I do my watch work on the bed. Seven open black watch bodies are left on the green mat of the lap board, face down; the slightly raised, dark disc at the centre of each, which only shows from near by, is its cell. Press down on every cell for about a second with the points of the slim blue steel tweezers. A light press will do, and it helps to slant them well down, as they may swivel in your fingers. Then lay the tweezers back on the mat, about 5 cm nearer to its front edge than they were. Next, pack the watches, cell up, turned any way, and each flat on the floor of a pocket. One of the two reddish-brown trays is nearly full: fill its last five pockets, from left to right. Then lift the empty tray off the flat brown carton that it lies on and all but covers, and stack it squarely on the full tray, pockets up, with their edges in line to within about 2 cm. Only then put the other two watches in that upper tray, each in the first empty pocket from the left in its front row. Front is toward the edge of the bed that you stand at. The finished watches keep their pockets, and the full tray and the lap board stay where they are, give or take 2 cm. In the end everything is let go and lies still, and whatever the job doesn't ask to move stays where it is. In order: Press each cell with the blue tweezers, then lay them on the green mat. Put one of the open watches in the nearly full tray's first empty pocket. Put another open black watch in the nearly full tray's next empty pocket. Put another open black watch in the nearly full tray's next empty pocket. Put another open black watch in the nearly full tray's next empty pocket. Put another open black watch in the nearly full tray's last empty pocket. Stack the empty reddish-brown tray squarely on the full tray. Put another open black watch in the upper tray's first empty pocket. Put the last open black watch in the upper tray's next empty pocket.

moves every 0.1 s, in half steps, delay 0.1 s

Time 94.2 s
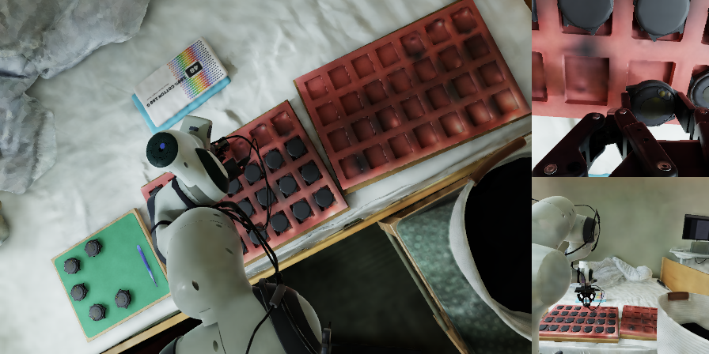C577 R410767291496600507416501446046e465632209

R500502496
R500500496
hold
hold
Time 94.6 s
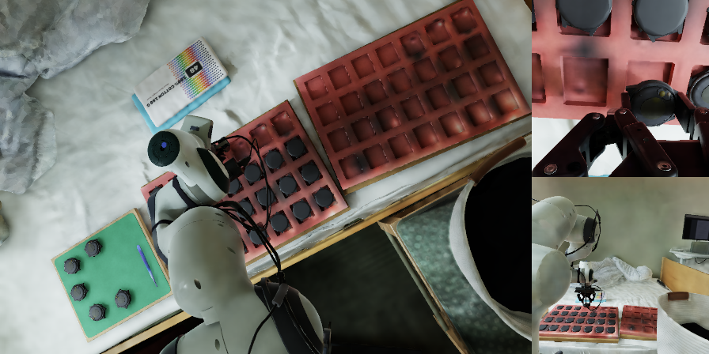C577 R410768291496600506415500447046e465632209

hold
hold
hold
hold
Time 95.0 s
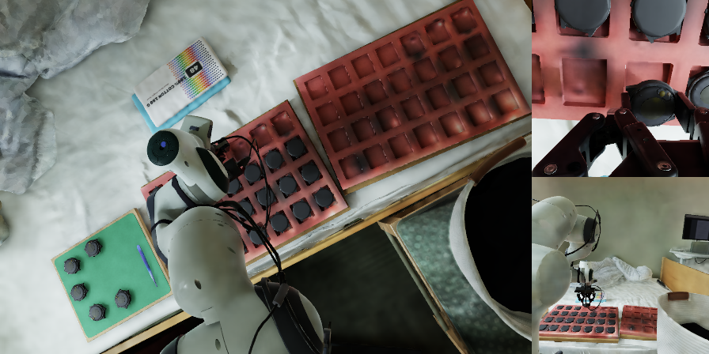C577 R410768290496600506415500447046e465632209

R503506499
R504512497
R504518497
R504522497
R504522502
R503520504
R501520507
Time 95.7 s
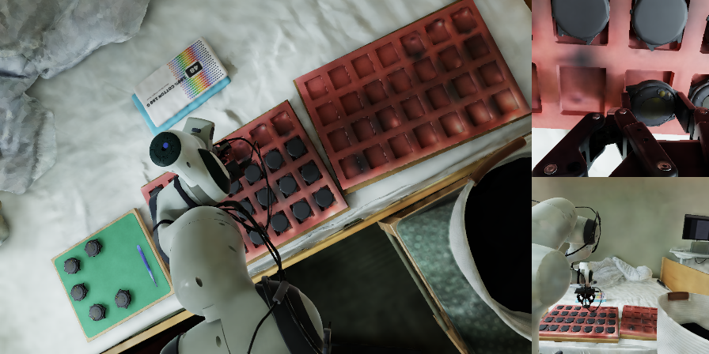C577 R411770289497600504415499447046e465634209

R500520509
R500520509
R500520509
R500516509
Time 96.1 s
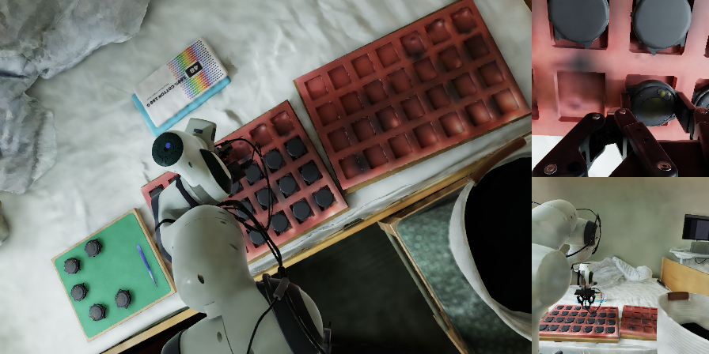C577 R411773289497600504415499447046e465635210

R499510511
R499506511506498501490
R499504511506498501490
R499502511506498501490
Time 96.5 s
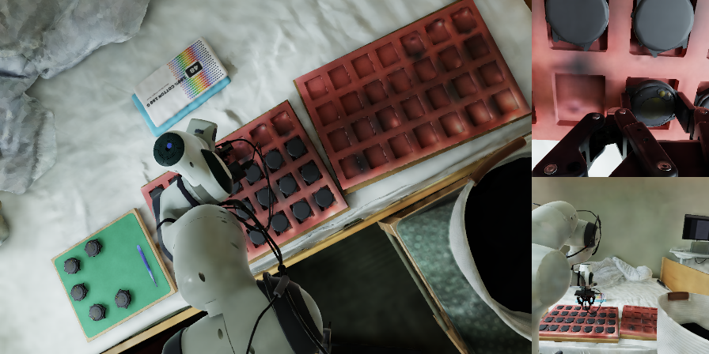C577 R411774289497600503415499447046e465636210

R499502511506498501490
R500504509
R502504505
R501504503
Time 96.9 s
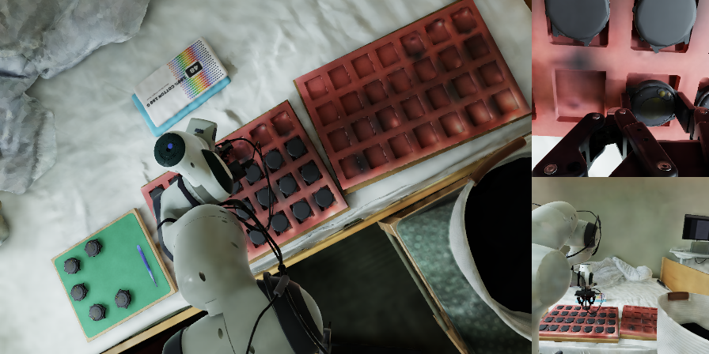C577 R411774290496600505416499446046e465636210

hold
hold
R502502501501500498514
R502502501501500498508
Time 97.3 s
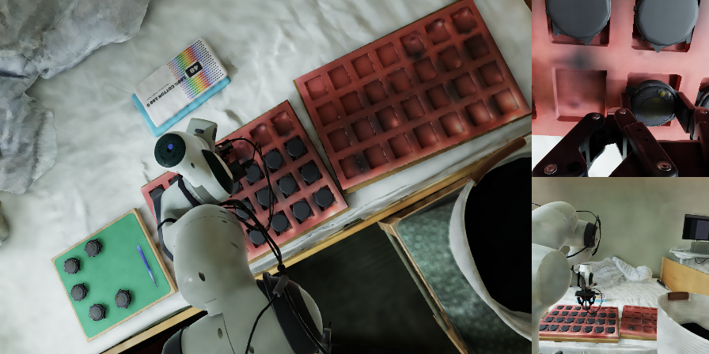C577 R411774290496600505416500446046e464636210

R502502501501500498508
hold
hold
hold
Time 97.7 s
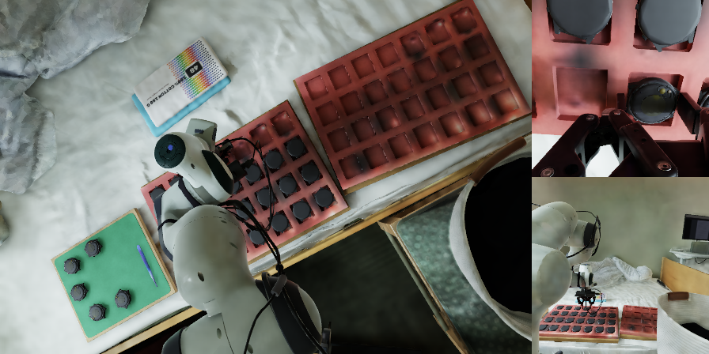C577 R411774290496600506416500446054e464636210

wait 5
R501486498
R501472498
R494452494
R490434490500500500500
R472434476501496503500
R457440458499492502500
R435458435500488504500
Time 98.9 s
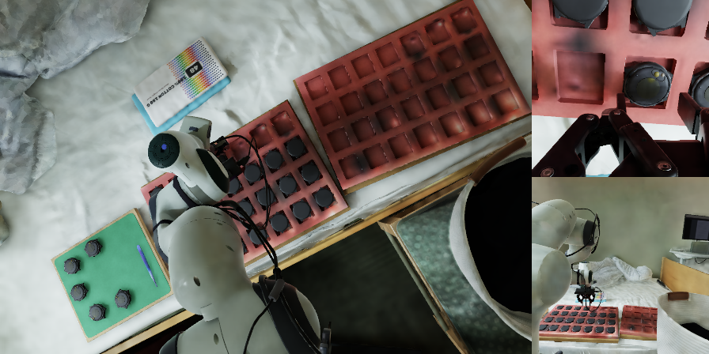C577 R407768291495600509417501444054e463634208

R418472421500484504500
R399480410502482508500
R384482407506480510500
R378482406506478510509
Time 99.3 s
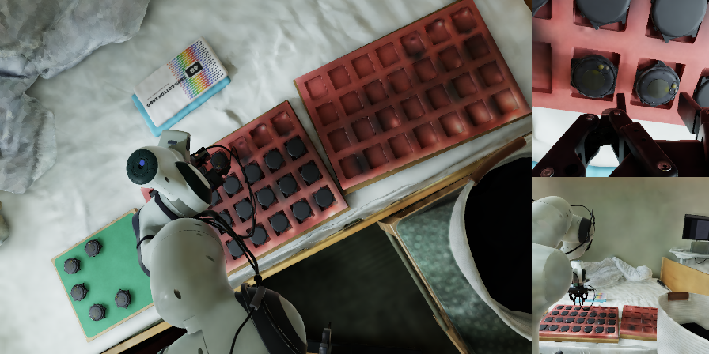C577 R392767281492599509422499437054e458632205

R375482407508478511509
R375482411508478511506
R376484414507478513500
R377488417507478513500
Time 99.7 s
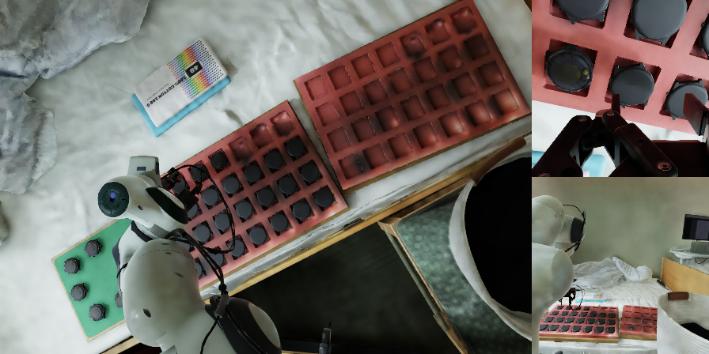C577 R373766268487598512431499428063e451632200

R374492418507478513500
R372496421507478513500
R366498424507478513500
R362498427508478514500
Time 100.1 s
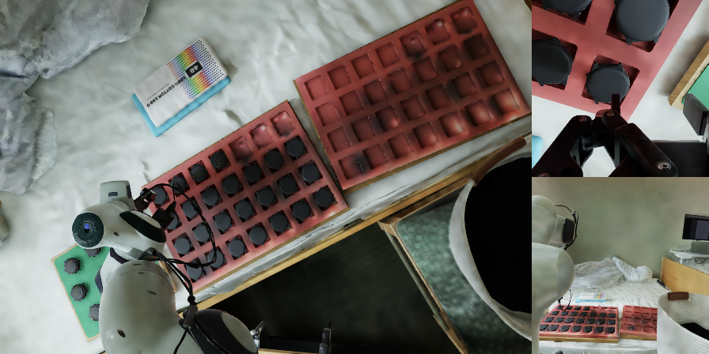C577 R355766254481597513440499420063e444634195

R360498431508478514500
R360500431507478515500
R359500432507478515500
R362500436506478515500
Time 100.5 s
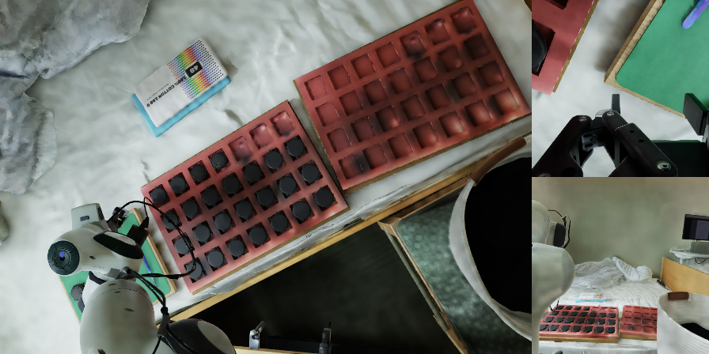C577 R336766242475596514450500413063e436639189

R364502440506480515500
R377502449507482513500
R391504457506482510500
R418514471505486507500
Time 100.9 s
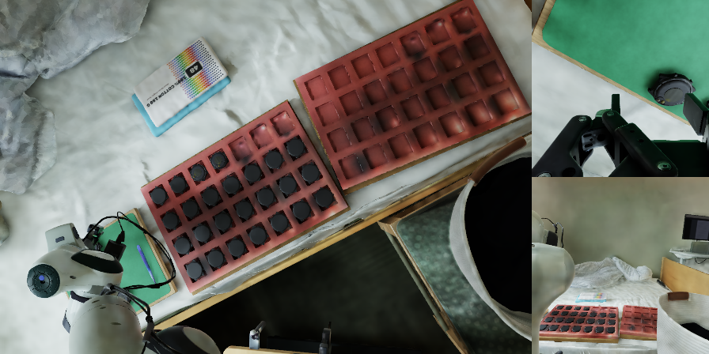C577 R318766231468594515459500409063e431647184

R436524483502488505500
R461532497501492503500
R476538507499494502500
R485526510
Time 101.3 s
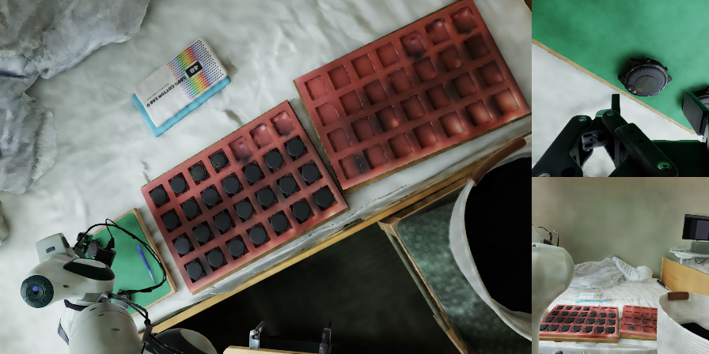C577 R311770228466593515462501408063e428655182

R488514509
R489500508
R491494504
R494492503
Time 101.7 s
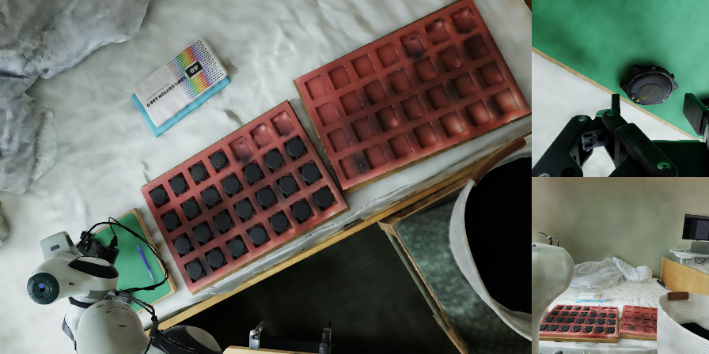C577 R311773229465593515462501408063e428659181

R495492502
R496494503
hold
hold
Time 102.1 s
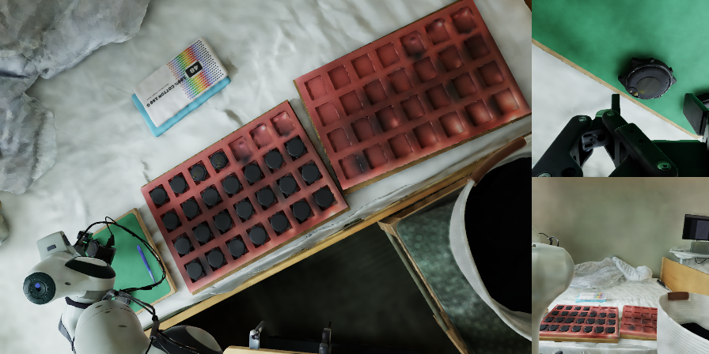C577 R310771229466593514464501407063e428659182

R504504502
hold
hold
R497498496
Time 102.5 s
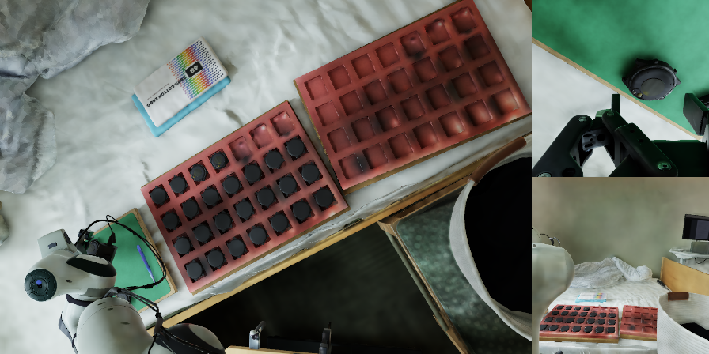C577 R310772229466593514464500407063e428659182

R497496496
hold
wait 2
R500508500
R500518500
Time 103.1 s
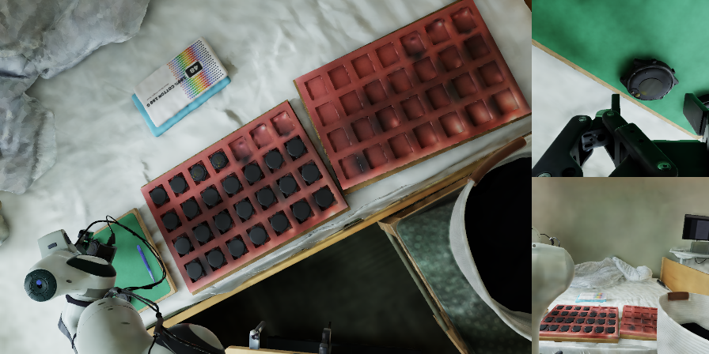C577 R310772229465593513463500407063e428660182

R500526500
R500532500
R497526501
R495518502
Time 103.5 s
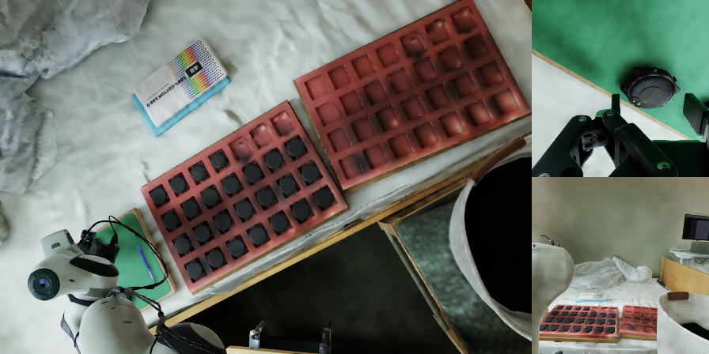C577 R311775229466593513463499407063e428661182

R493508501
R493502501
R493500501
R494502499
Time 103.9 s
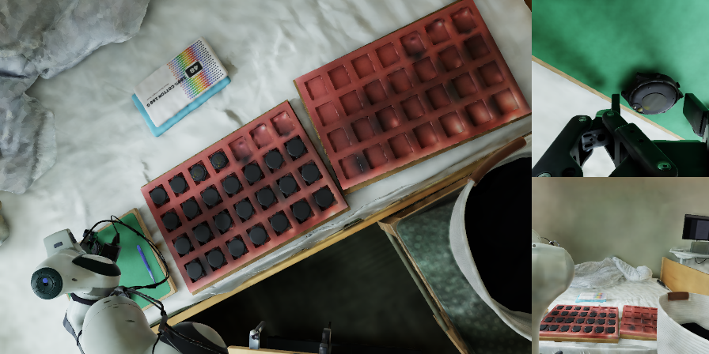C577 R311776229466593513463500407063e428663182

R496502500502500501460
R498504499502500501460
R499504502502500501460
R501502503502500501460
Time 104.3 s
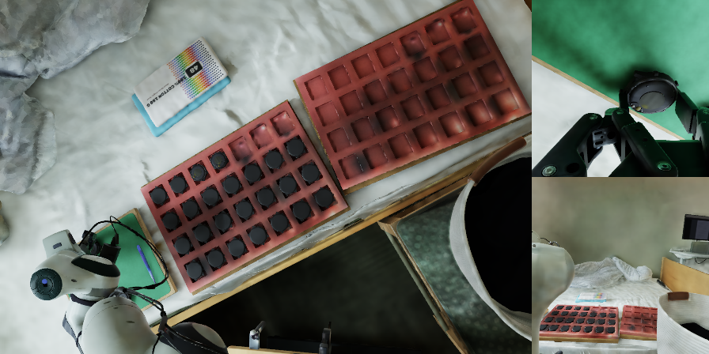C577 R310776228465593513464500407045e428664182

R501502503502500501460
R501502503502500501460
R501502503502500501460
hold
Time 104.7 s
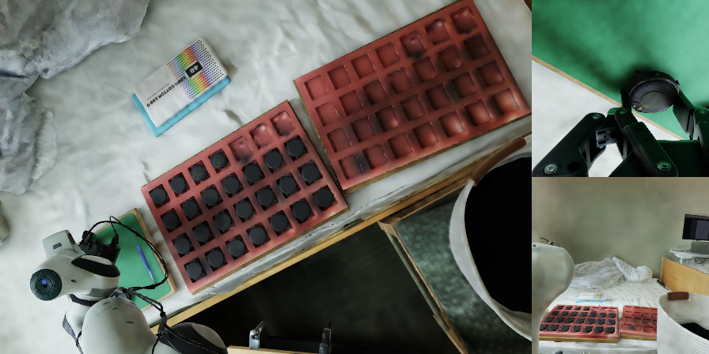C577 R310776228465593514464500407045e428664181

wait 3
R501486503
R501472503
R507448504
R511424501
R534418509497504496490
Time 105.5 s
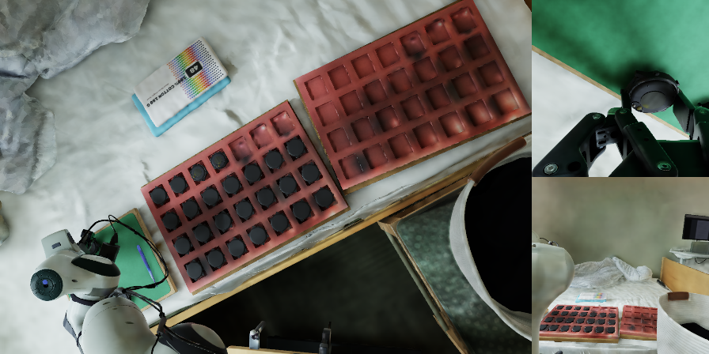C577 R309774230463592515464501407045e428661182

R555420516496508495490
R590440531496514495490
R615458540494518494490
R641474550494520494490
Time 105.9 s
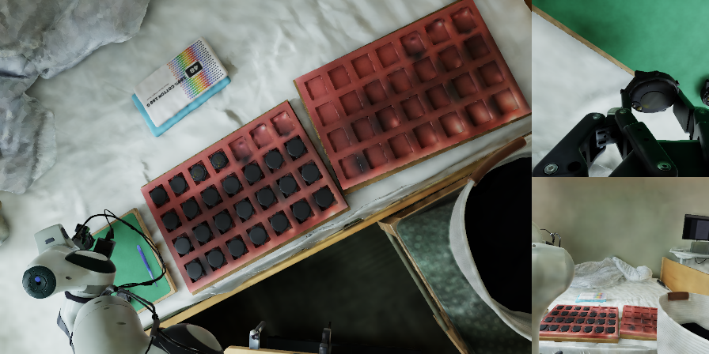C577 R314766237463591517460502408045e430653185

R656478553494522494490
R663478552493524496490
R664474551493524496490
R662472545493524496490
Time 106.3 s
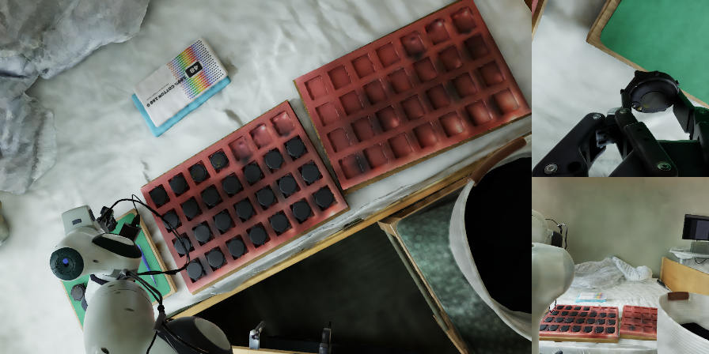C577 R334767250466592521451502413045e436644191

R659470543493522496490
R655470541493522496490
R653470540492522498490
R651470541492524498490
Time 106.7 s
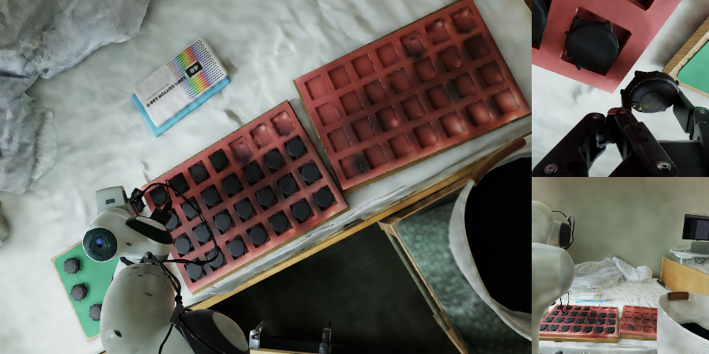C577 R355766263469592525442502419045e444637196

R649472540494524499490
R644472540494524499490
R643474539493522501490
R638474539493522501490
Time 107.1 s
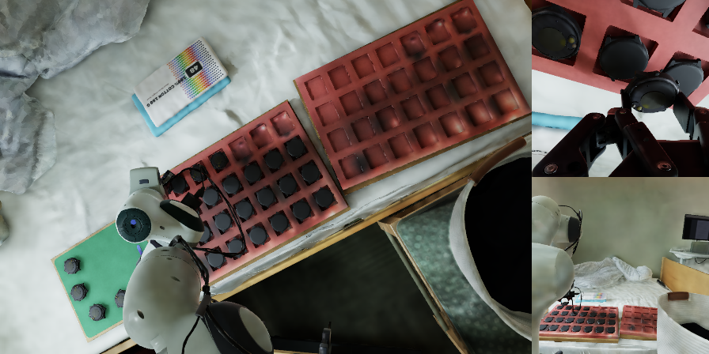C577 R376766276472592528433502426045e452632201

R637474541493522501490
R635474542493520501490
R633474541495520502490
R627474539495518502490
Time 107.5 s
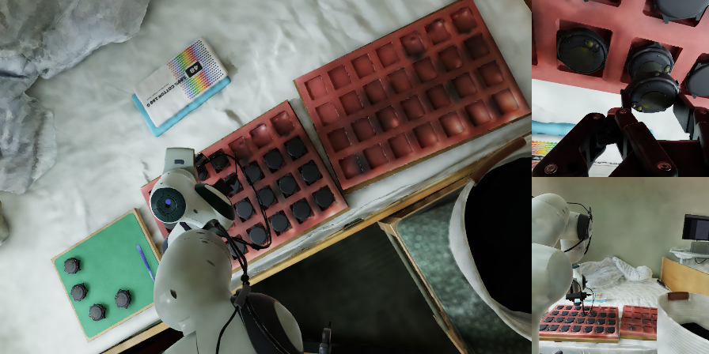C577 R398765288476592531423502436045e462630206

R622474539495516502490
R608476532495514502490
R593476526495512502490
R568482514495508502490
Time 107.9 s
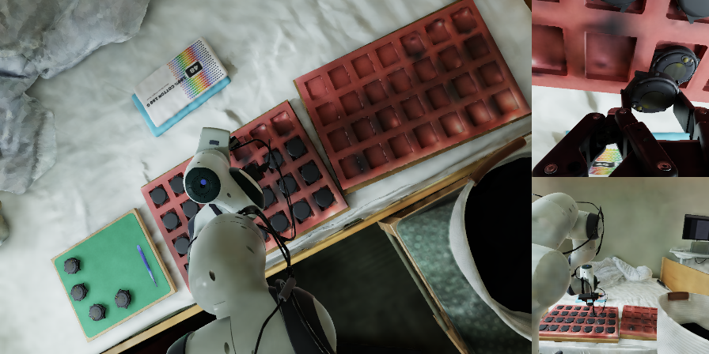C577 R418765299480592534417502444045e470629210

R546488503495504502490
R521500491495502502490
R502512483495498502490
R491512479494498503490
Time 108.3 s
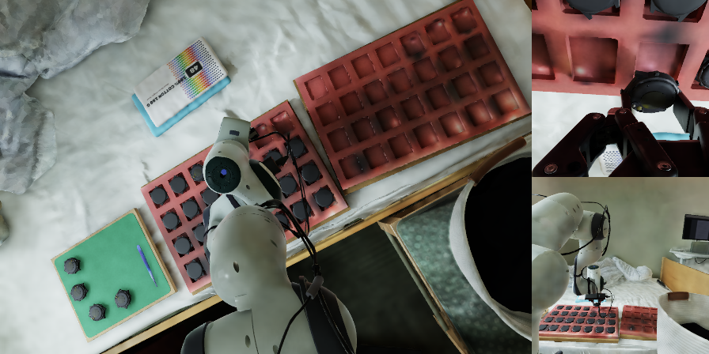C577 R426765302481592534415502447045e475630211

R486510479494496503490
R485502482496496503490
R484496487
R483492489
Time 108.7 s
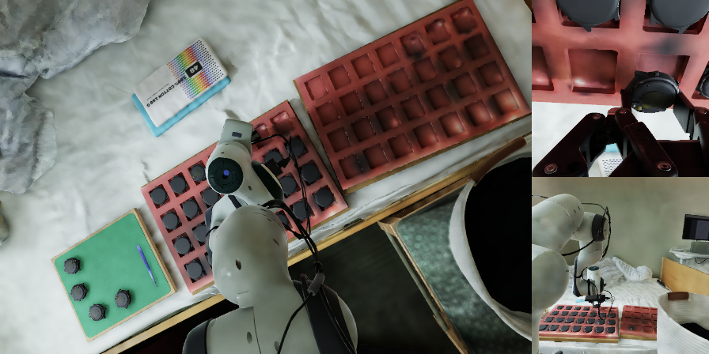C577 R426768301481592533415502447045e475630212

R483492489
R486492488
R493494492
R499496493
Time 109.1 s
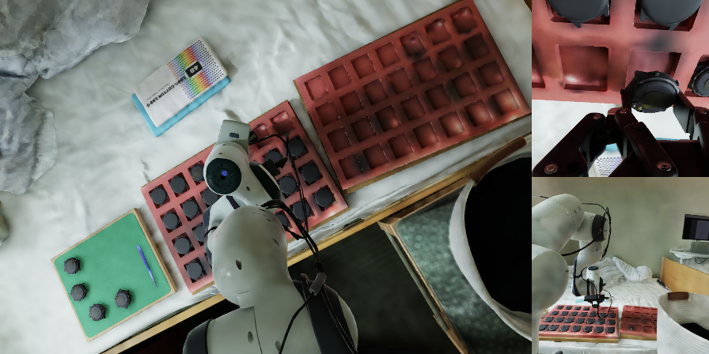C577 R424767300480592533416500446045e475630212

R506496494
R506498494
R504498493
R502498492
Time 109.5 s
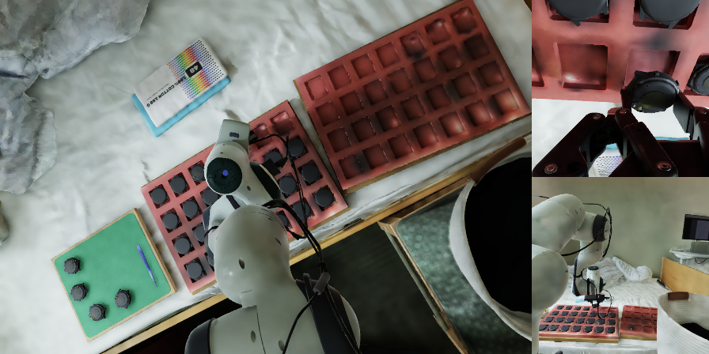C577 R424767301479592533416500446045e476630212

R502498492
R503496495
R502496496
R503496499
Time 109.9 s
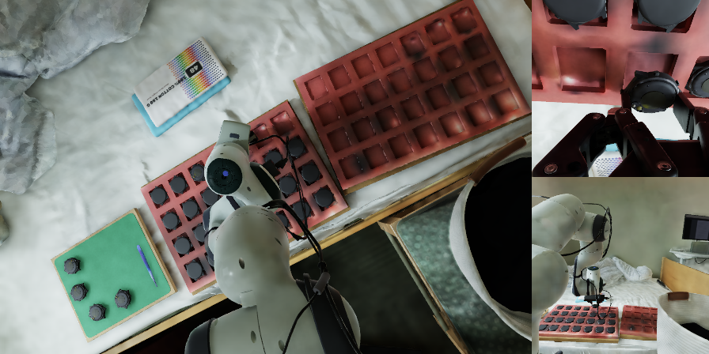C577 R424767300479592532416500446045e476630212

R503496499
hold
hold
hold
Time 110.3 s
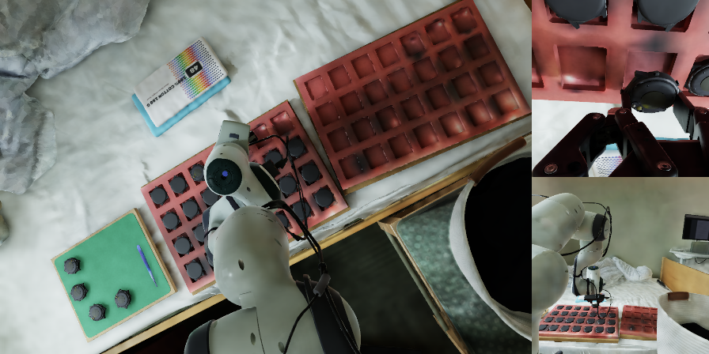C577 R424766300479592532416500446045e476630212

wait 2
R499508502
R500514504
R500518504
R500524504
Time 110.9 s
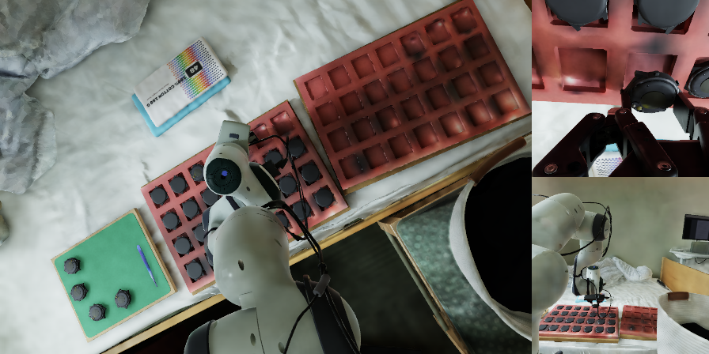C577 R424767299480593532416500446045e476630212

R499528506
R499530506
R498532508
R494532511
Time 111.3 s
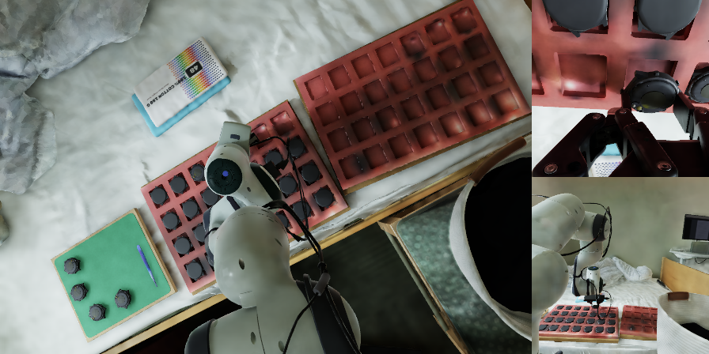C577 R425768298480593531416500446045e476630212

R493532512
R491532516
R492528519
R491524520
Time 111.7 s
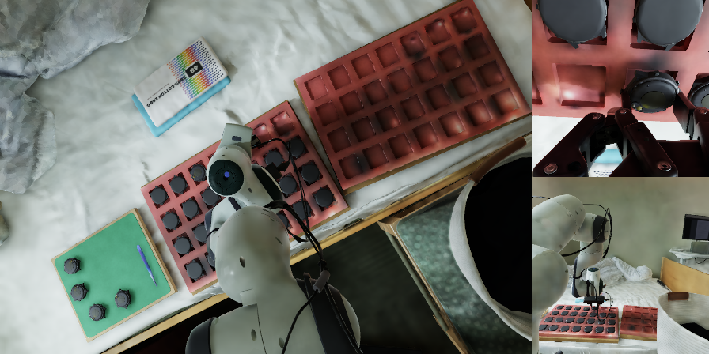C577 R426771297481594530416500446045e476631212

R490520522
R489518521
R489516521
R490516518
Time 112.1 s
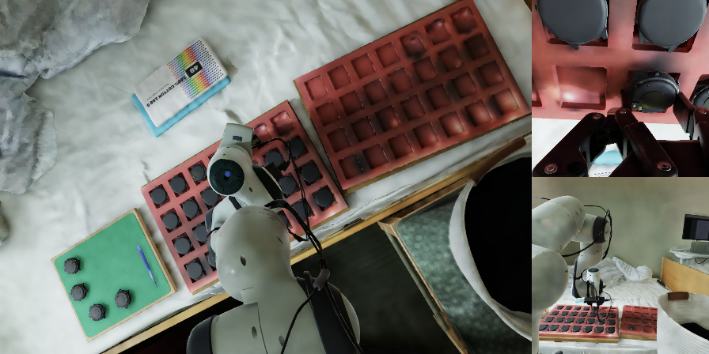C577 R425772299481593530416500446045e475633213

R491512513
R493508508
R495502504
hold
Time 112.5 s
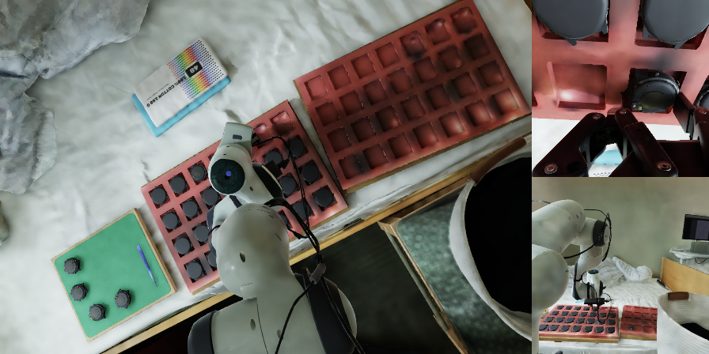C577 R424773300480593532416501446045e475635213

hold
hold
hold
hold
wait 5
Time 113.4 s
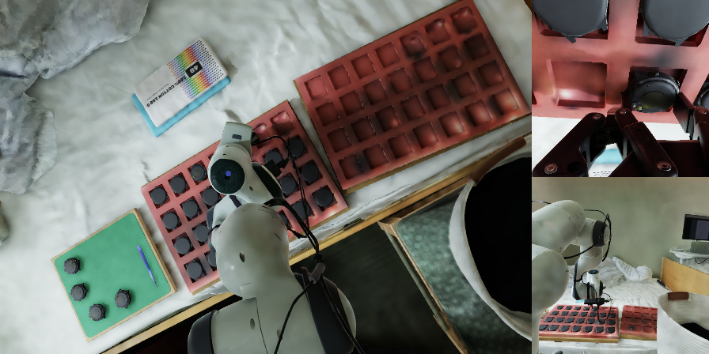C577 R424773300480593532416500446045e474635213

R502498496497500501514
R502498496498500499508
R502498496498500499508
hold
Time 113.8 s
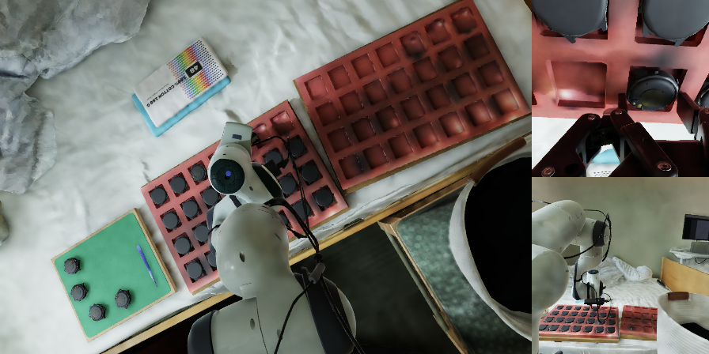C577 R424773300480593532416500446053e474635213

hold
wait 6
R501484498
R501468498
R495450493
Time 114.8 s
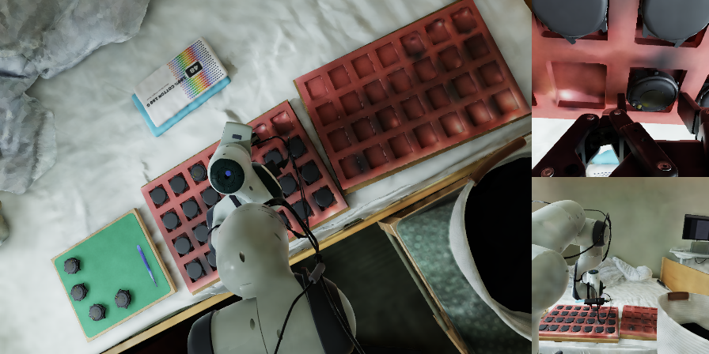C577 R424773301480593532416501446053e475634213

R490436485499498502500
R473444467497494501500
R459458450498490499500
R437476427498484499500
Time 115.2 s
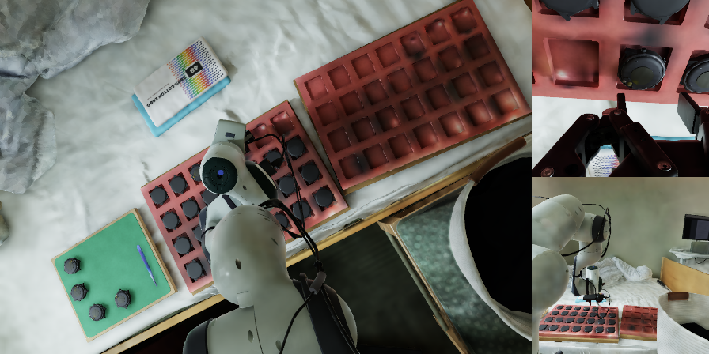C577 R420765299479592532417500444053e474630211

R420488413499480497500
R400494400499478497500
R387494395501476498500
R384492396501474498509
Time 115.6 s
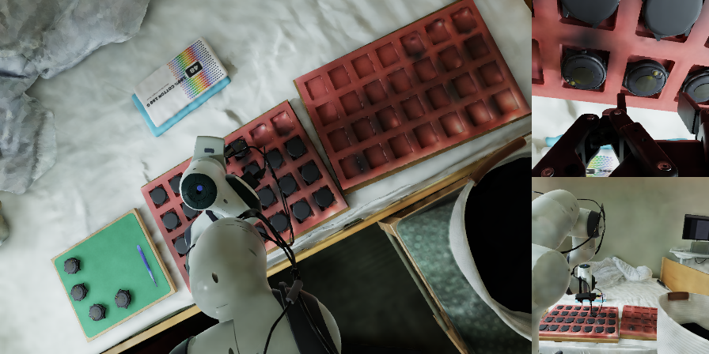C577 R406765285476593527424499435053e468626208

R385492398503474499509
R389492403503474499506
R390492406504474500500
R390492406504474500500
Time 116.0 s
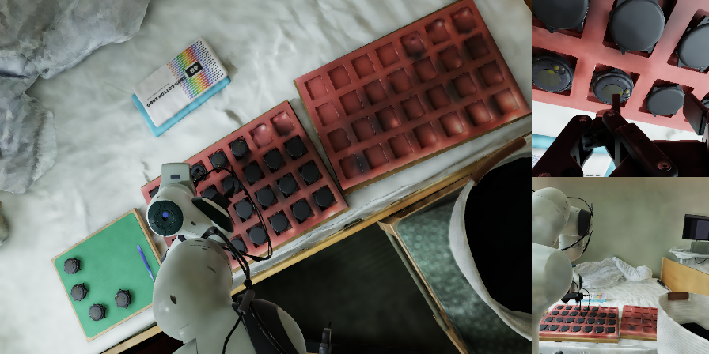C577 R387765269473594522433499425062e459625202

R390494406504474500500
R387494406503474499500
R386496408504474497500
R382496411504474497500
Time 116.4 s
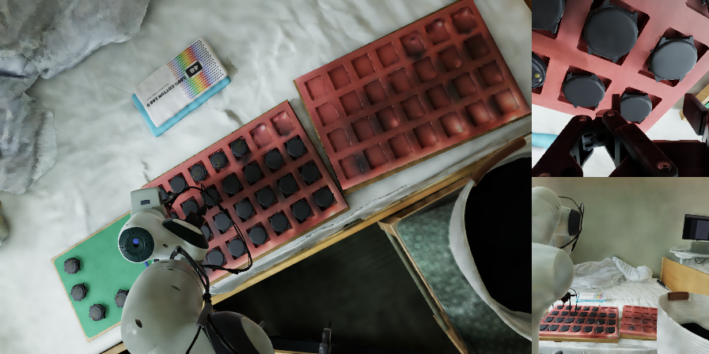C577 R370765253471594519445499417062e451625197

R378498411504474497500
R372502412503474499500
R370508413503474499500
R369514415502474501500
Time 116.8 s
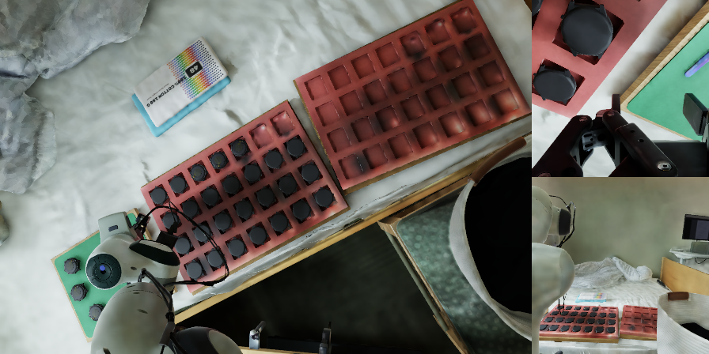C577 R352763237470594515456500410062e443626191

R369518415502472501500
R366520416502472501500
R364520415503470499500
R362520415503470499500
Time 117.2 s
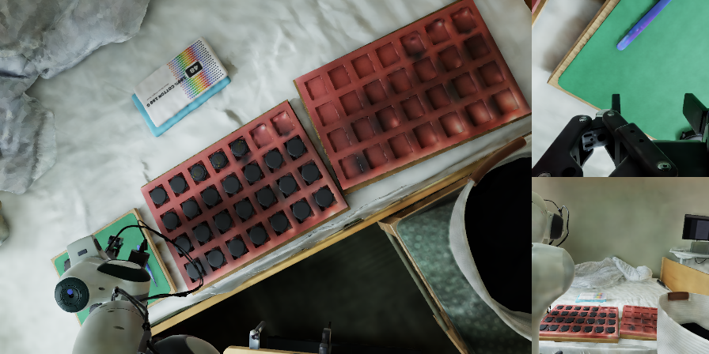C577 R335763221469594510468500405062e437630186

R360522414502468501500
R361522417502470501500
R362524418502470501500
R375524429502472501500
